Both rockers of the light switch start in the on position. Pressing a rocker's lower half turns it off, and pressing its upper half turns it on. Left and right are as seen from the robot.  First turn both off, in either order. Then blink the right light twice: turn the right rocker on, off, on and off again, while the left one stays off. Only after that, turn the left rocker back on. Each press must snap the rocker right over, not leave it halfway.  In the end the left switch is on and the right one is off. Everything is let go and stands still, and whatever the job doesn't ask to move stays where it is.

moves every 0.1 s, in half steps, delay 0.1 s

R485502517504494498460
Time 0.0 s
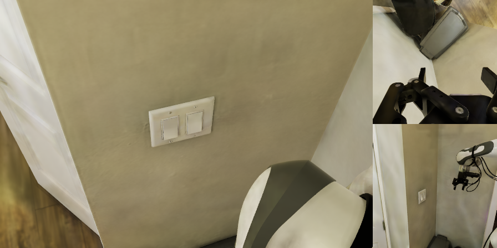C557 R549676311493599515410488541087e492608198

R468502534508486498460
R440504564515474495460
R419506587522464495460
R405508599526460492460
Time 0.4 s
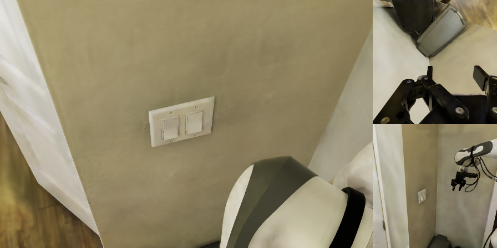C557 R546676315494598516408488536067e492608198

R403510603526456492460
R404510601526456492460
R406510602527456493460
R407508603527456493469
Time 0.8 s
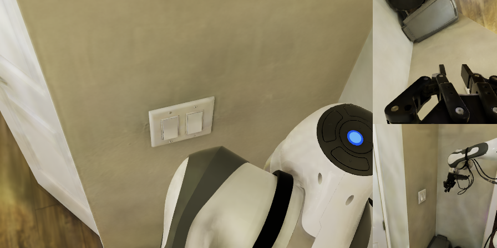C557 R529677331493596528401489512026e492607200

R409508604527456493478
R409508604527456493487
R408508606529456492500
R418506597526460492500
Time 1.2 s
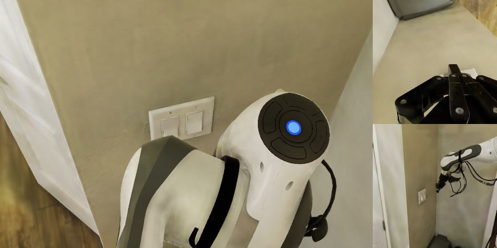C557 R514678346489592538401493488000e493607205

R426504588523464493500
R445500572518472494500
R461494561515478495500
R480490544511486497500
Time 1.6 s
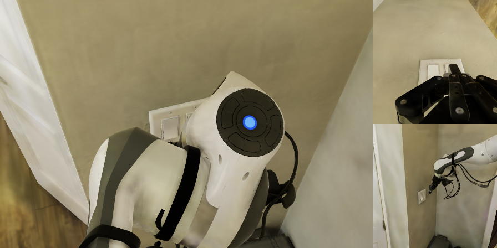C557 R503681357485588545404498471000e493607211

R491488530507492500500
R498488522504494500500
R499488518504496500500
R500488516
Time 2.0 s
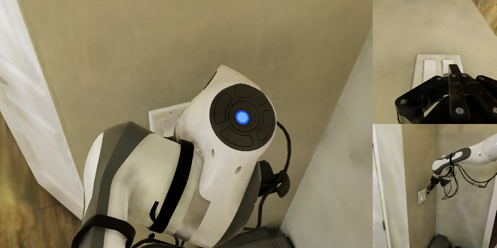C557 R501681360484588546405500468000e493607214

R501490514
R499492513
R501496510
R501498505
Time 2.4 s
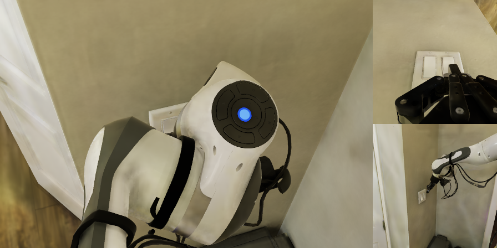C557 R501680361484587547406500467000e493607214

hold
hold
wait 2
R496520502500502500500
R492538505500504500500
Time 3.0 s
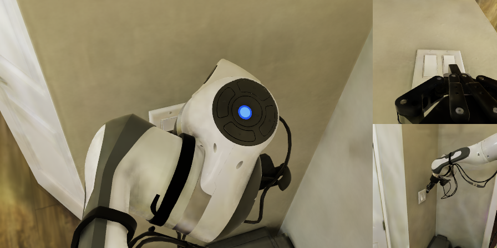C557 R501679362484587547406500467000e493607215

R487566513
R480588518500506500500
R480574514
R476568520
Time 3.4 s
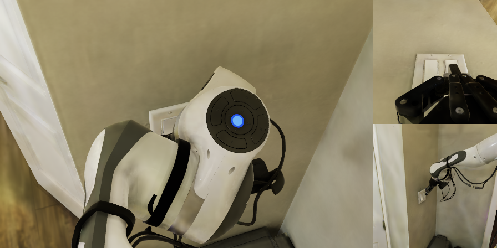C557 R500687365485587548405500468000e493607219

R477554523500504500500
R478544524
R479532527
R482522529
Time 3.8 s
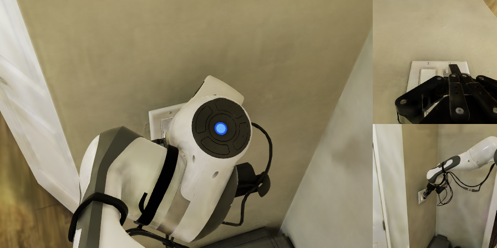C557 R498696368485587548405501469000e492608225

R484510530
R486504524
R487500522
R488500521
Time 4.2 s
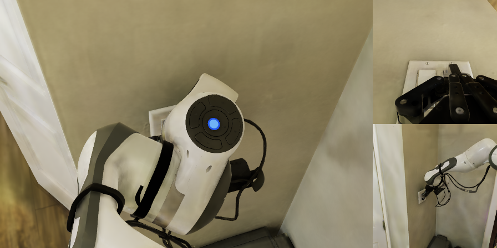C557 R496698372486587548405501469000e492609229

R487498522
R484498526
R483498532
R482496534
R482496534
R482496534
R482496534
R482496534
R482496534
R482496534
R482496534
R482496534
R494496506
R505496477
R515496453
R537496459
